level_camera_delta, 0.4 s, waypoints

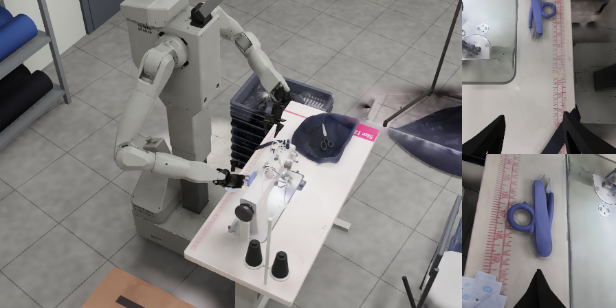R 56 2125 1875, 52 72 46, 84 -35 -41, 0. L 201 2021 2114, -26 82 -51, -88 1 47, 50. Base. Camera 2166, 0 72 70, 100 0 0

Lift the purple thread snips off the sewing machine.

R512497498514499506500 L500500500500500500501 B500500500
